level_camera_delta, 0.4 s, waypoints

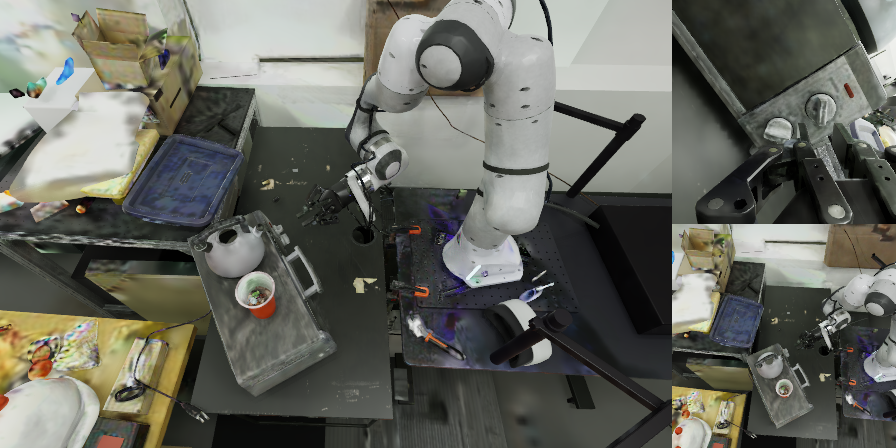R -93 805 562, -84 24 -50, -45 -81 38, 26. Camera 950, 0 83 56, 100 0 0

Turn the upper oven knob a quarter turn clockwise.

R498492503497504502501
